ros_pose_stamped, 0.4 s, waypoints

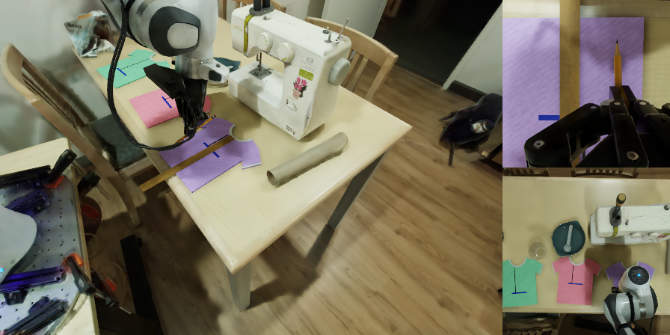R 464 115 62, -29 -8 -95, -19 98 -2, 6. Camera 351 -428 552, 32 53 -78, 86 -50 1
pose: {position: {x: 0.4640, y: 0.1155, z: 0.0622}, orientation: {x: 0.090, y: -0.984, z: 0.026, w: 0.148}}
gripper: {position: 0.0061}

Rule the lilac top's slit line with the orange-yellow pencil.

pose: {position: {x: 0.4533, y: 0.1261, z: 0.0397}, orientation: {x: 0.088, y: -0.975, z: 0.020, w: 0.204}}
gripper: {position: 0.0005}
